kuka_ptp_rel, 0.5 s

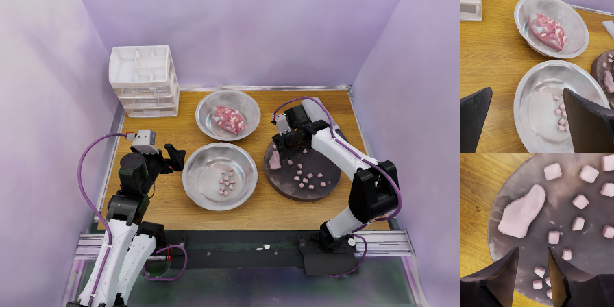R joints 21 90 67 -43 -4 -9, 312 -174 110, 34 22 -91, 52 -86 -2, 34. L joints -11 30 36 -19 4 -17, 250 236 247, 94 -25 -25, -17 -94 30, 86. Camera -169 45 965, 50 -1 -87, -1 -100 0

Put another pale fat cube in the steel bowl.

R: PTP_REL {A1 -2.92, A2 1.82, A3 -4.28, A4 5.90, A5 -0.50, A6 -2.16}
R: GRIP(33.7)
